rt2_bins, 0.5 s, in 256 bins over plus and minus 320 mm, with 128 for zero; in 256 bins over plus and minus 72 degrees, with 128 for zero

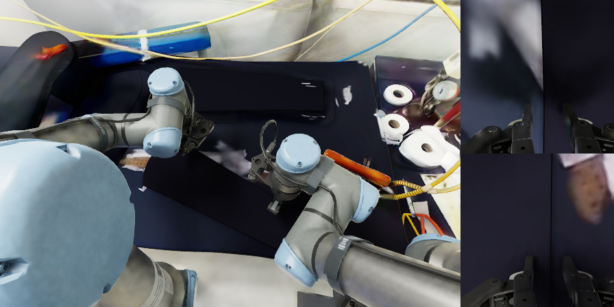R 292 -80 26, 0 0 -100, 89 -46 0, 32. L 449 217 27, 1 0 -100, -88 47 0, 32. Camera 72 1 758, 44 10 -89, 11 -99 -6

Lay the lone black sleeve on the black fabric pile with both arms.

0 128 128 127 128 128 128 254 128 128 127 128 128 127 255
